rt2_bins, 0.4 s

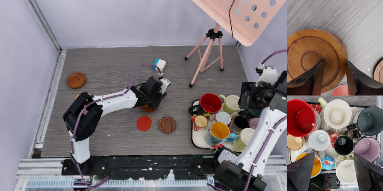R 193 -392 255, 63 -6 -77, -8 -100 1, 65. L 312 -28 58, 48 -39 -79, -68 -73 -5, 36. Camera -172 10 951, 50 2 -86, -1 -100 -2

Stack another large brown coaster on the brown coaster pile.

0 128 128 128 128 128 128 62 128 128 128 127 127 128 72
